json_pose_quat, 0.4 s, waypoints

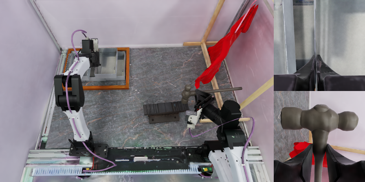R 232 -217 254, 73 63 -27, 29 7 95, 25. L 505 328 105, 65 4 -76, 6 -100 -1, 3. Camera -165 30 998, 48 4 -88, 5 -100 -2
{"right": {"position": [0.232, -0.217, 0.254], "rotation": [0.213, 0.379, 0.701, 0.566], "gripper": 0.025}, "left": {"position": [0.505, 0.328, 0.105], "rotation": [0.013, -0.938, -0.026, -0.347], "gripper": 0.003}}

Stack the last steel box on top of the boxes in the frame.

{"right": {"position": [0.218, -0.170, 0.249], "rotation": [0.048, 0.466, 0.737, 0.487], "gripper": 0.000}, "left": {"position": [0.503, 0.329, 0.083], "rotation": [0.013, -0.943, -0.026, -0.331], "gripper": 0.000}}
